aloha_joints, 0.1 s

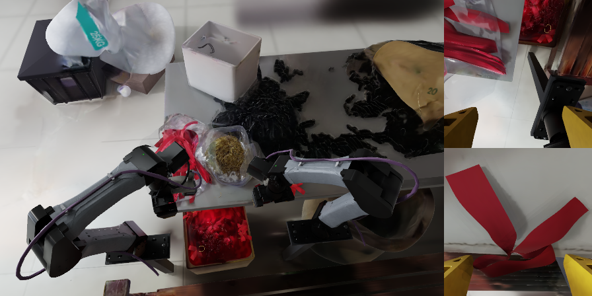R joints 50 82 36 -45 0 45, 121 -165 12, -2 -2 -100, 9 -100 2, 83. L joints -47 67 56 -80 0 33, 115 189 142, 0 1 -100, -98 -18 0, 77. Camera -186 32 915, 52 -4 -85, -9 -100 -1
[-0.817, 1.163, 0.981, -1.390, -0.002, 0.576, 0.83, 0.871, 1.424, 0.622, -0.793, 0.000, 0.778, 0.89]

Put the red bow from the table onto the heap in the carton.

[-0.817, 1.163, 0.981, -1.390, -0.002, 0.576, 0.83, 0.851, 1.429, 0.615, -0.773, 0.000, 0.750, 0.84]
